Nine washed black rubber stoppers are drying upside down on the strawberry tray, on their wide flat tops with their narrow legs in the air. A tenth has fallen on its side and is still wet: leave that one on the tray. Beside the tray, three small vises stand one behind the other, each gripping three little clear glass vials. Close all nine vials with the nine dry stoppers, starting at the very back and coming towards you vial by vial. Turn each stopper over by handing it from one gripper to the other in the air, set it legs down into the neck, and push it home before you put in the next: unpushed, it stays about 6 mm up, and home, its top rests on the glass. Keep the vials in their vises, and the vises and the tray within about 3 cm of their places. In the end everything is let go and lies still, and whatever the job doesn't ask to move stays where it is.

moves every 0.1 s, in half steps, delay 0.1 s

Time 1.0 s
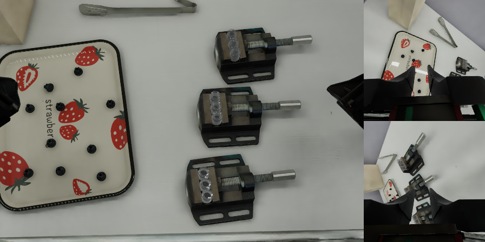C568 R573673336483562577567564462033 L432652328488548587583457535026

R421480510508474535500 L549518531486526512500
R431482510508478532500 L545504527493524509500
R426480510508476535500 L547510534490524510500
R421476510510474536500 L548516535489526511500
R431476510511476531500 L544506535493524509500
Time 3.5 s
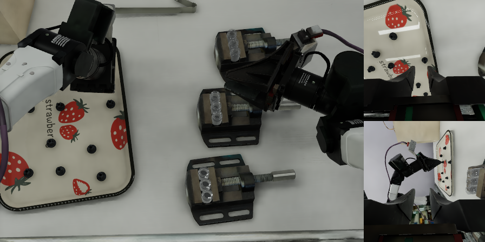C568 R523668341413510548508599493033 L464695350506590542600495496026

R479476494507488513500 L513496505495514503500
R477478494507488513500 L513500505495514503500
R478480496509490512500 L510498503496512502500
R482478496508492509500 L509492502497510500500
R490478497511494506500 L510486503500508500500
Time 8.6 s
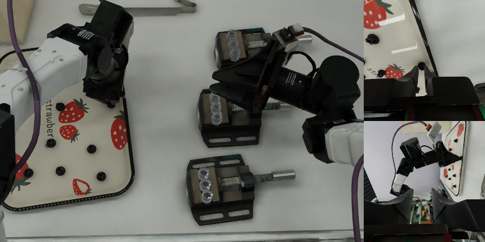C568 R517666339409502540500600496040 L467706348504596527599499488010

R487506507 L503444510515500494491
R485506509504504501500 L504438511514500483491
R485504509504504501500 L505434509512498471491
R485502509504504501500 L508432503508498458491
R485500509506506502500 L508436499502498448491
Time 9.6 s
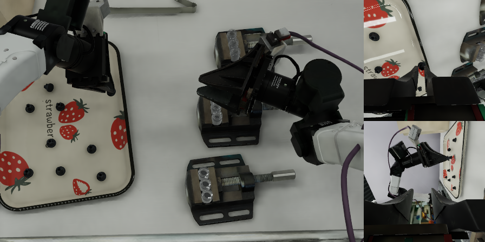C568 R511669339409503541501600494040 L467692349535589530594466493010

R484500508506504502500 L543430475499502433491
R484500508506504502500 L544430473500502432491
R484500508506504502500 L547428473500502432491
R485500509506506502500 L548426474501504430491
R485498509506506502500 L548424474501504430491
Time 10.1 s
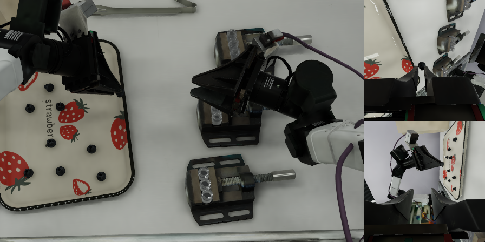C568 R508670339409503541501600494040 L472685345562574528577436498010

R485498509506506502500 L548426474503504431491
R485498509506504502500 L548424474504502430491
R485496509506504502500 L550424475504502430491
R484498508506504502500 L550420478506502431491
R484498508506504502500 L548422484507504432491
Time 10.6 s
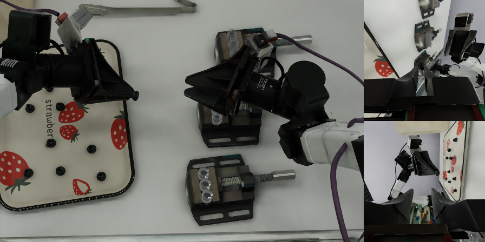C568 R506670339409503541501600494040 L479681340582550527551414505010

R487498507506504502500 L545424485510504439491
R488496509504504501500 L540428485512506446491
R491496508506506502500 L535436484513508451491
R491496508506506502500 L534446483513508457491
R492498507504504501500 L529462482508508461491
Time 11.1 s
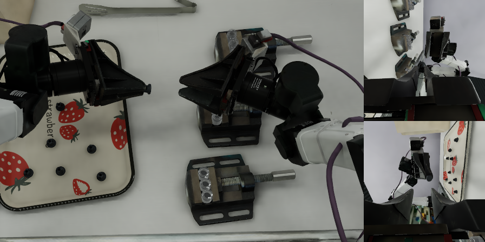C568 R503670339409503542501600495040 L485673340592524532523403507010

R495498506504504501500 L526474480506508464491
R495498506504504501500 L523476480506508467491
R494498508504504501500 L520476480508508471491
R495498506 L515476481510508477491
R497498508 L509480479510508485491
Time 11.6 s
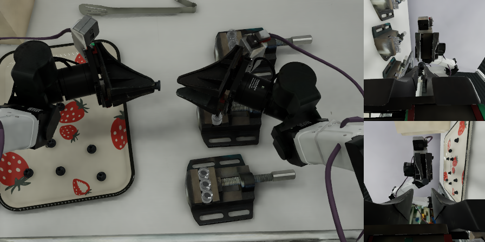C568 R502670339409503542501600495040 L489672340595507532504400508010

R498500506 L504484478509506492491
R498500506 L502492478507506495491
R498500506 L502500478505506497491
R499500504 L502502478504506498491
L502502481504506498491
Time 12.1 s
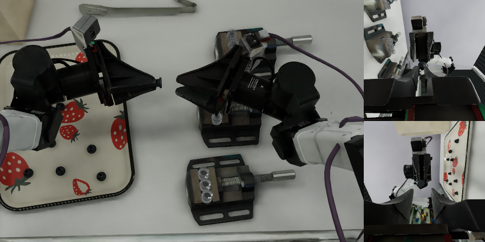C568 R502670339410503543501600495040 L489669340595501532499400506010

L503502487
R500496500 L502500494
hold
L500504503
L500504503
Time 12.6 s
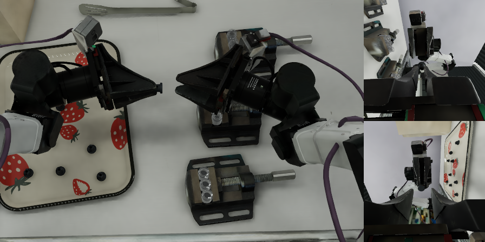C568 R502670340410501544500600497040 L490669337596499529499400503010

L500504503
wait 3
R490502497
R481500495
R478500496
R478498498
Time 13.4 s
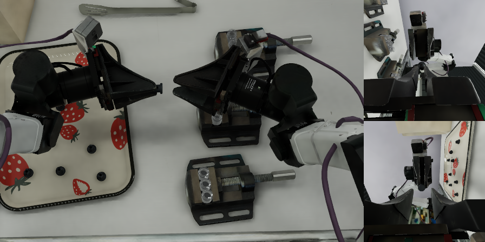C568 R500670339410501543500600497040 L490669337596500529499400504010

R483498502
R485500503
R489502504
R490502503
R490502503
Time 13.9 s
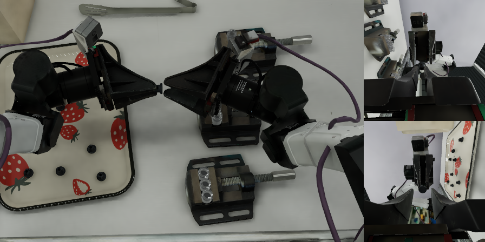C568 R497669338410501543500600498040 L490670337596500529499400504010

R492502504
R495502503
R499502504
R501504506
R502504504
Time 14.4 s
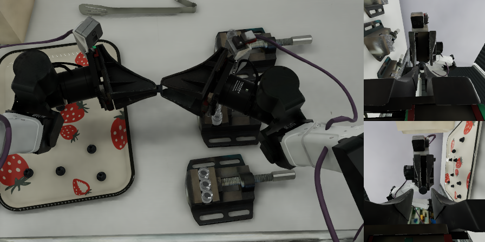C568 R496669338410501543500600498040 L490670337596500529499400504010

R500504503
R500504503
R500504503
hold
hold
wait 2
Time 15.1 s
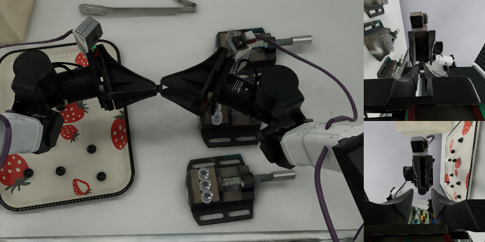C568 R496670338410502543500600497040 L490670337596500529499400504010

R500498500500500500460
R500498500500500500460
R500498500500500500474
R500500500500500500484
R500498500500500500485
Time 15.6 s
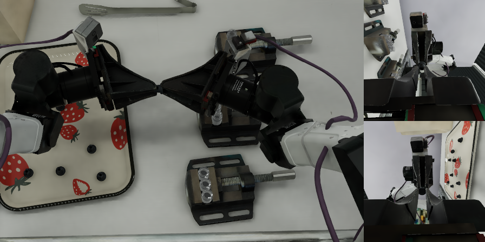C568 R496670338410502543501600497017 L490670337596500529499400504010

R500498500500500500485
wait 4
L500498500502500501516
L500498500502500501516
L500498500502500501515
hold
R501496498
R501496498 L500496500
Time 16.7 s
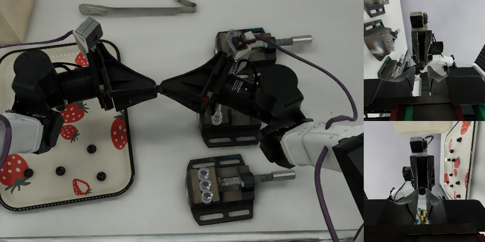C568 R495670338410503543501600496017 L490670338596501529499400505025

R501496498 L500496500
R501496498 L500496500
R501496498 L500494500
R506496499 L491494498
R508496499 L483496499
R518498504505498491490 L477498497503500510500
R525500510509496479490 L472500493504502521500
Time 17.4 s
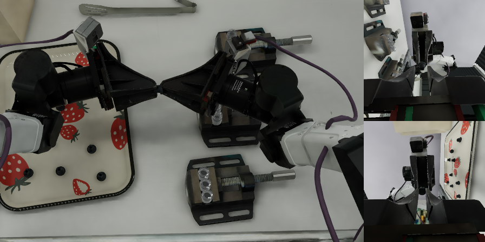C568 R496670338410503543501600496017 L490670338596501529500400505025

R536504523510494465490 L461504485506502535500
R543506536511490453490 L453508476508502545500
R544518542509488446490 L452528465505504552500
R545538540504486440490 L450552453498502557500
R547554534498486438490 L453570450492500559500
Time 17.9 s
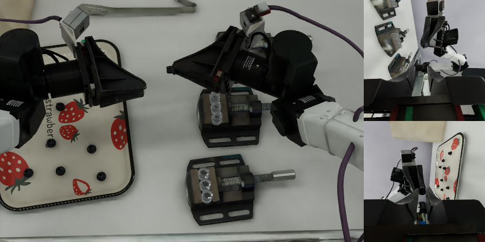C568 R502666347412515545521598508017 L485667336594518530520402495025

R549562531497484436490 L451576446492500559500
R551564532495484438490 L451570446493500561500
R551572535494486437490 L452562447499500560500
R553584536491488434490 L455556447500500561500
R555586533491490434490 L458554447502502560500
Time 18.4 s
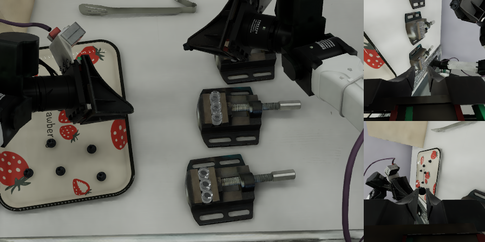C568 R509666359419539544551584519017 L477676328582549530552415496025

R558582536491492434490 L459554448502502560500
R561576535493492434490 L459554452503500558500
R562572538495492435490 L459554455503498558500
R563570537495492435490 L458554457503498558500
R564572538495494435490 L456558458502496560500
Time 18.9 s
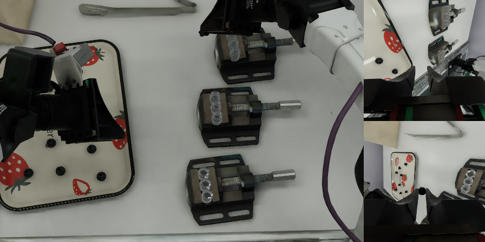C568 R515671371436563544576560525017 L473682319562572531577438490025

R563572537495494435490 L456564458502496560500
R561570532494494439490 L457566461501494557500
R556568526493494444490 L459564465501494551500
R548562517491494453490 L458562470499492547500
R533552500489496466490 L463550479497492533500
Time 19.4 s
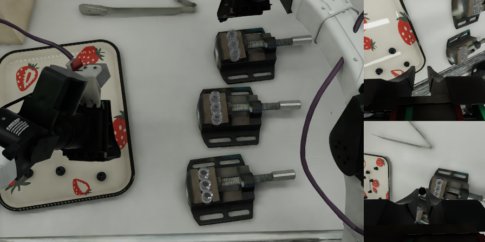C568 R524677383458577548590530530017 L470689314538586535592465486025

R525548494489496469490 L466546481497492530500
R521546493489496471490 L471548482495492529500
R516542500492496471490 L474550477492492529500
R514544498493496474490 L477552477491492528500
R515546497491498475490 L475550480492490527500
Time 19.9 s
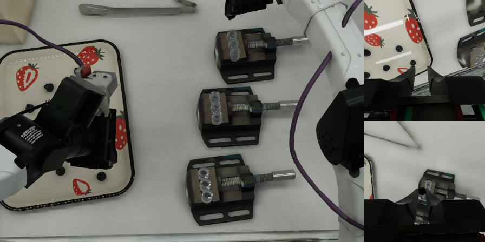C568 R527680386470582548593514533017 L469692312525589538596480483025

R515546494491498475490 L475546483493490525500
R512546494493498477490 L477544484493490525500
R509544492493498479490 L478542486493490522500
R506538489491500485490 L478536486492490517500
R504536488490500490490 L481528488493490512500
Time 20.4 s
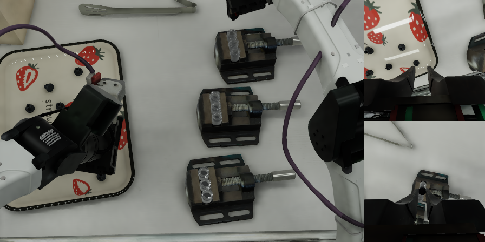C568 R529682387479584549594503535017 L468696311515591538598491483025

R506536489488502493490 L483522489494490508500
R504534488489500494490 L484522488492490507500
R504532488488500496490 L487522487492490507500
R503528487490500497490 L487522487492492507500
R501522488491500498490 L489520489493494505500
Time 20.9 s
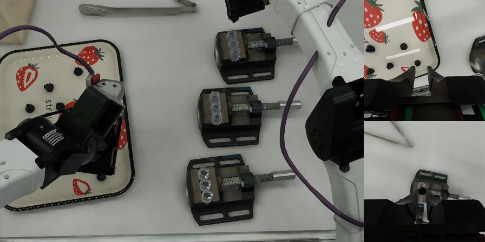C568 R529685387482586548594501534017 L467697311512592538599493486025

R501510493 L492514491
R498502496 L495508493
hold
hold
hold
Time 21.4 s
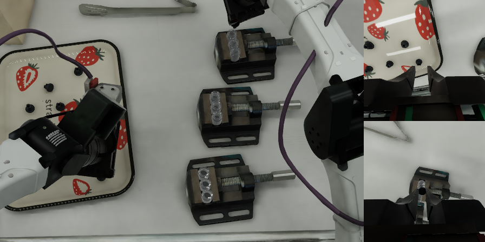C568 R530687385483588545594501535017 L466699310509593536599495489025

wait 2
R498502499
R497506498498500499490
R498512496
R497516495
R499518494496500499490
R501518496
R501512498
R501512498
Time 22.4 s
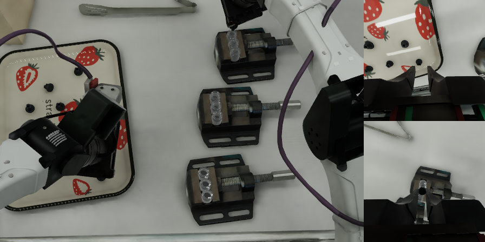C568 R529688385483588544594501535017 L466699310509593536599495489025

R501512498
R501512498
R501512498
R501512498
R501512498
R501510498
R500506500
hold
R499496504
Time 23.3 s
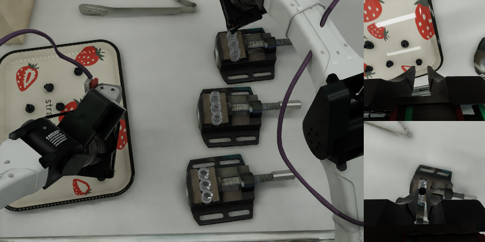C568 R529690384483589542594501535017 L466699310509593536599495489025

R499494504
R500494503
R500496503
R500496503
R500496503
R500496503
R500496503
R500496503
R500496503
R500496503
R500496503
R500496503
R500496503
R500494503
R499494502
hold
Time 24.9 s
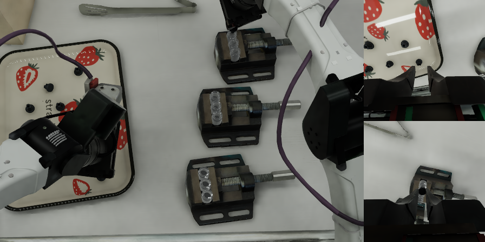C568 R529690385483589543594501535017 L466699310509593536599495488025

hold
R502502497
R502502497
R502504497 L497508498499500502500
R504506495 L495518496495500503500
R504508495 L492528494492500507500
R502508494 L492532494489500507500
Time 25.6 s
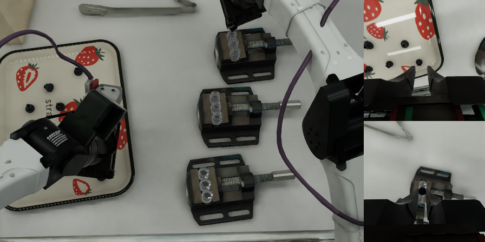C568 R529689385483588544594501535017 L466700310508593535599495488025

R501512496497500498490 L492530494489502507500
R501516496 L494526495491500505500
R502520494 L495518496493500505500
R504522495494500498490 L495514496
R504528495494500498490 L496506499
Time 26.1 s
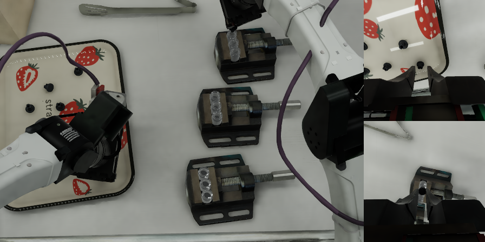C568 R529690385483588544594501535017 L465706309504596529599499487025

R504532495492500497490 L496504499
R501534496492500497490 L496502499
R501536496492500497490 L496502499
R504550488488500496490 L496500499
R509566479483500492490 L496500499
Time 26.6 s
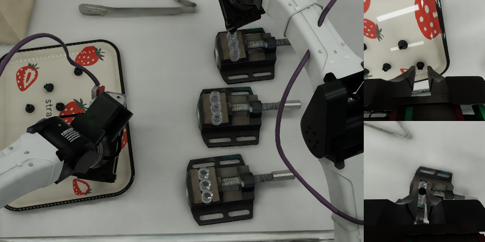C568 R529691385483589542594501535017 L465706309504596529599500487025

R512578471479500491490 L496500499
R513588467476500492490
R515596461473500489490
R516600460473500489490
R516606457471500488490
R517594455473500489490
R519598454470500489490
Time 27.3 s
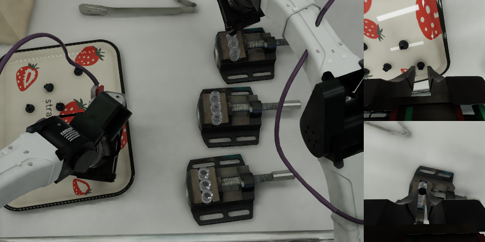C568 R529694384484590541594501535017 L465706309504596529599500488025

R519604449469500488490
R521610448467500487490
R520612445465500486490
R520612445465500486490
R522612446465500486490
R522612446465500486490
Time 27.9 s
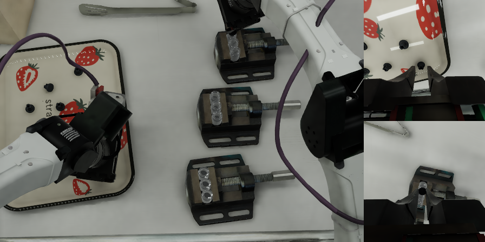C568 R529694384484590541594501535017 L464706309504596529599500488025

R522610446465500486490
R522612446465500486490
R522612446465500486490
R522612446465500486490
R520612445465500486490
R515584458475500490490 L500500500500500500475
R511558473483500492490 L500500500500500500475
R511556473485500493490 L500500500500500500485
R505530487492500497490 L502500501500500500491
R500504500500500500490 L500500500500500500491
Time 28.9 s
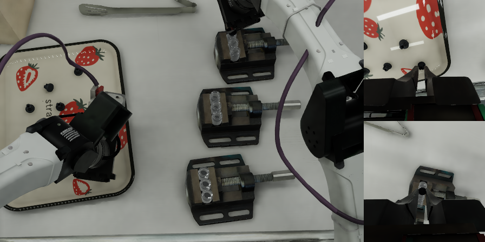C568 R529694384484590541594501535017 L464706308504596528599500488011

R500502500 L502500501500500500491
hold
R500504500
R500504500500500500517 L505488504504500495491
R500504500500500500517 L505476507508500493491
R500488500504500501515 L509460512514500488491
R500472500506500502500 L512444514520500485491
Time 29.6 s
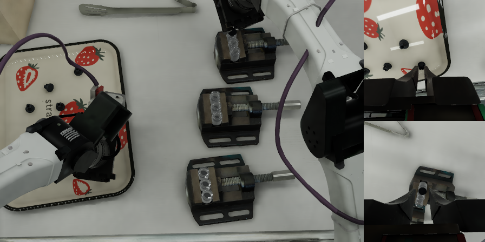C568 R529694385483589542594501535032 L464706309504596529599500488010

R498462496505502514508 L512442514517500475491
R496454492502504524508 L510448510509500469491
R490442477499506537506 L510452510501500460491
R484428465496506548500 L515450510497502452491
R475416450497508556500 L527444514498504445491
